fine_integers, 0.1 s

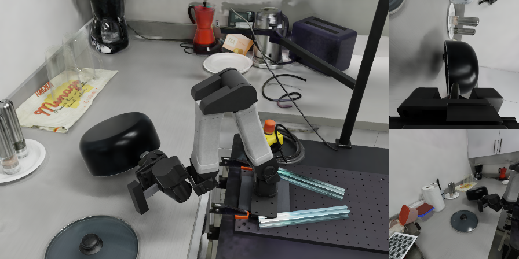R 329 -18 141, 77 -62 -17, 19 -2 98, 21. Camera 57 845 884, 14 -80 -58, -99 -17 0
32928,-1761,14086,15568,8508,5783,2105

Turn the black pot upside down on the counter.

32310,-447,11318,16235,8160,7021,3062
